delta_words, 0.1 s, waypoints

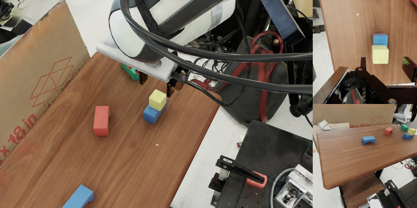R 1 611 505, 0 100 -1, -86 0 52, 61. Camera 707, 0 80 60, 100 0 0

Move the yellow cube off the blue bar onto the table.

R left 1 down 1 away 2 tipaway 0 close 1
